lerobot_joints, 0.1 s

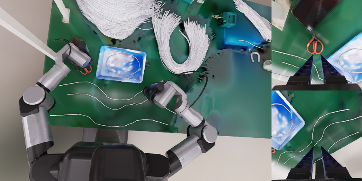R joints -57 -71 47 -116 -84 89 6, 312 -232 172, 0 1 -100, -63 -78 -1, 26. L joints -72 38 -63 -54 78 78 20, 469 179 67, 1 -1 -100, 62 -78 2, 27. Camera 298 32 1126, 5 -19 -98, 10 -98 20
{"right_j1.pos": -56.8, "right_j2.pos": -71.1, "right_j3.pos": 46.9, "right_j4.pos": -115.9, "right_j5.pos": -84.3, "right_j6.pos": 89.4, "right_j7.pos": 5.6, "right_grip.pos": 25, "left_j1.pos": -71.9, "left_j2.pos": 37.8, "left_j3.pos": -63.1, "left_j4.pos": -54.5, "left_j5.pos": 77.6, "left_j6.pos": 78.0, "left_j7.pos": 19.5, "left_grip.pos": 26}

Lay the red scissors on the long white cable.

{"right_j1.pos": -56.9, "right_j2.pos": -72.1, "right_j3.pos": 46.6, "right_j4.pos": -116.8, "right_j5.pos": -84.9, "right_j6.pos": 89.5, "right_j7.pos": 5.0, "right_grip.pos": 26, "left_j1.pos": -72.1, "left_j2.pos": 37.8, "left_j3.pos": -63.1, "left_j4.pos": -53.0, "left_j5.pos": 78.2, "left_j6.pos": 78.3, "left_j7.pos": 22.6, "left_grip.pos": 27}
